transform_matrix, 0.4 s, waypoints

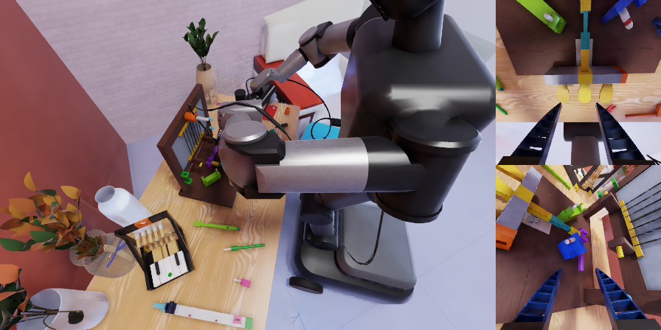R 471 -123 79, 46 73 -50, 72 3 69, 58. L 329 3 108, -6 -1 -100, -3 -100 1, 59. Camera 220 458 796, 13 -55 -83, -97 -22 -1
right matrix: -0.522 0.720 0.457 0.471 0.678 0.026 0.734 -0.123 0.518 0.693 -0.502 0.079; gripper: 0.058
left matrix: 0.998 -0.025 -0.064 0.329 -0.026 -1.000 -0.008 0.003 -0.063 0.010 -0.998 0.108; gripper: 0.059

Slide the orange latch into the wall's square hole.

right matrix: -0.710 0.702 0.059 0.407 0.501 0.445 0.743 -0.152 0.495 0.557 -0.667 0.088; gripper: 0.060
left matrix: 0.988 0.076 0.134 0.371 0.078 -0.997 -0.011 0.147 0.133 0.021 -0.991 0.094; gripper: 0.060
